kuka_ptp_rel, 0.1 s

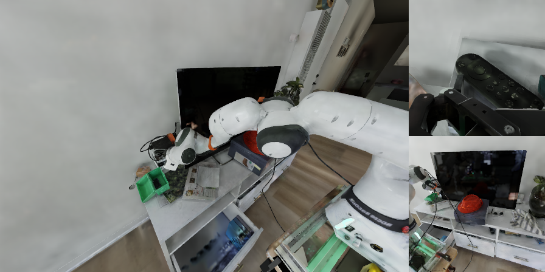R joints 45 77 -19 -53 -103 166 -52, 501 -729 617, 19 -85 -49, -96 -27 9, 87. Camera 579 -36 1157, -40 -75 -53, -89 45 4

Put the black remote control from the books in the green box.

PTP_REL {A1 -0.02, A2 0.01, A3 -0.02, A4 0.08, A5 -0.04, A6 0.11, A7 0.11}
GRIP(47.1)
